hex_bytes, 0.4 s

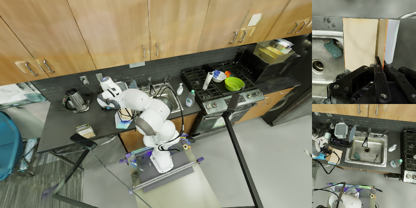R -326 909 694, 7 100 2, -96 7 -28, 5. Camera 1269, 0 77 64, 100 0 0

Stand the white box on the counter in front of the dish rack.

807ADD840800800800FF0
